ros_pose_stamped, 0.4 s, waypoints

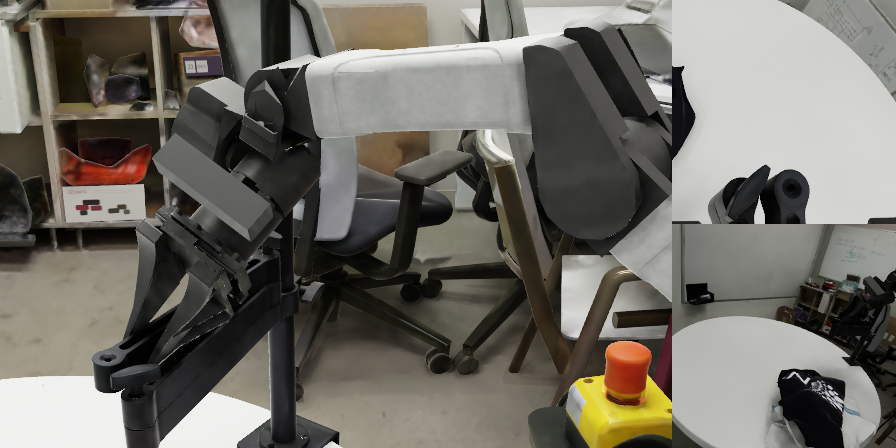R 430 379 118, -23 79 -57, 73 53 43, 21. Camera -263 527 523, 84 -38 -39, -42 -91 0
pose: {position: {x: 0.4304, y: 0.3785, z: 0.1176}, orientation: {x: -0.317, y: -0.828, z: -0.369, w: 0.280}}
gripper: {position: 0.0215}

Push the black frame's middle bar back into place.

pose: {position: {x: 0.4268, y: 0.3823, z: 0.1269}, orientation: {x: -0.314, y: -0.829, z: -0.374, w: 0.274}}
gripper: {position: 0.0434}
